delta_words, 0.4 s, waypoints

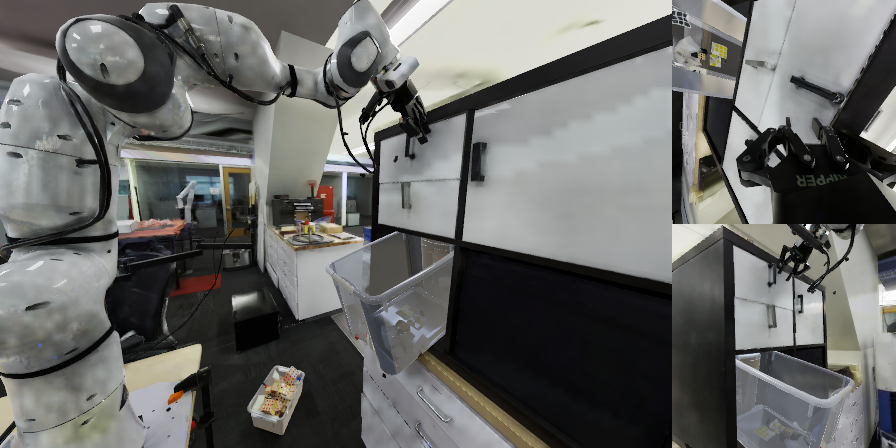R 261 -171 630, 67 65 36, 39 -72 58, 43. Camera 523, 0 15 99, 100 -1 0

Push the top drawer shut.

R right 7 up 2 away 8 tipnear 1 ccw 1 tipright 1 open 1
